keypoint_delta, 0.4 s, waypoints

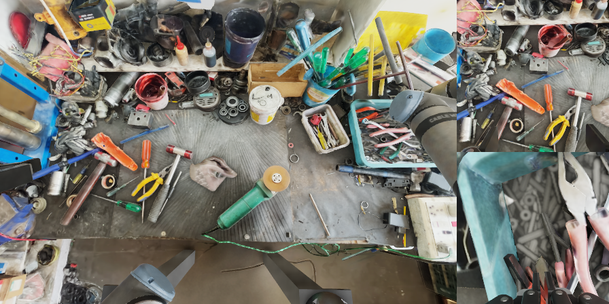R 587 716 344, -2 99 17, -18 16 -97, 8. L -371 367 88, 2 87 49, 100 -1 -2, 88. Camera 795, -1 96 28, 100 1 0

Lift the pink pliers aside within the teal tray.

R524503461473508512518498406
